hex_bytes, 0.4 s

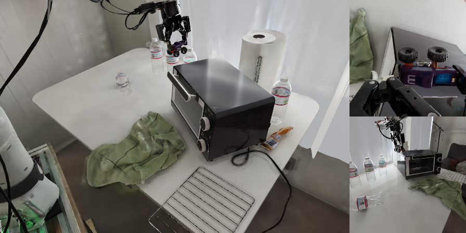R -14 347 877, 14 98 -16, 80 -2 60, 72. Camera 608, -5 62 78, 100 7 0

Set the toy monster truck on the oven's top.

67380E8397637FB489A38
